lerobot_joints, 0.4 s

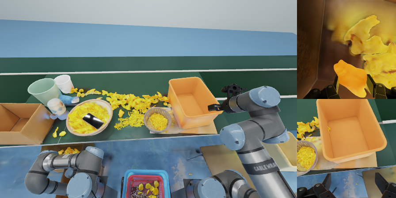R joints -72 -54 -112 -79 81 16, 372 -401 428, 46 -1 -89, -1 -100 1, 88. L joints -2 -202 -87 21 91 158, 139 708 -618, -2 3 -100, -94 -33 1, 59. Camera -64 11 995, 66 -1 -75, 3 -100 3
{"right_j1.pos": -72.3, "right_j2.pos": -53.8, "right_j3.pos": -111.6, "right_j4.pos": -78.5, "right_j5.pos": 81.5, "right_j6.pos": 15.9, "right_grip.pos": 100, "left_j1.pos": -2.4, "left_j2.pos": -202.4, "left_j3.pos": -86.6, "left_j4.pos": 20.7, "left_j5.pos": 91.0, "left_j6.pos": 158.1, "left_grip.pos": 67}

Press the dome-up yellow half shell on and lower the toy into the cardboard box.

{"right_j1.pos": -72.3, "right_j2.pos": -53.8, "right_j3.pos": -111.6, "right_j4.pos": -78.5, "right_j5.pos": 81.5, "right_j6.pos": 15.9, "right_grip.pos": 100, "left_j1.pos": -2.4, "left_j2.pos": -207.3, "left_j3.pos": -79.5, "left_j4.pos": 18.3, "left_j5.pos": 91.0, "left_j6.pos": 158.1, "left_grip.pos": 21}
